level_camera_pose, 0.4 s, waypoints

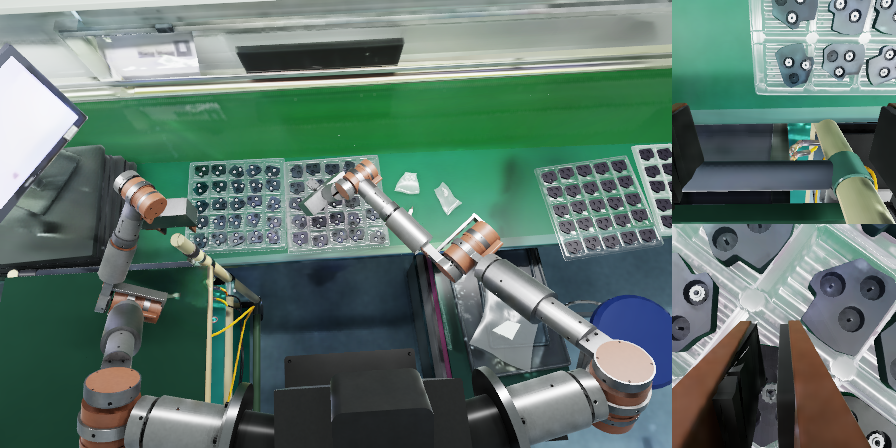R -71 1227 525, -30 90 32, 74 1 68, 7. L -431 1108 384, 2 100 0, 100 -2 6, 72. Camera 1263, -1 94 33, 100 1 0
R482807381470590532574501568007 L392777346502600500600498506072

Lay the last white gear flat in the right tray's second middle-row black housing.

R481808381470590532573500568002
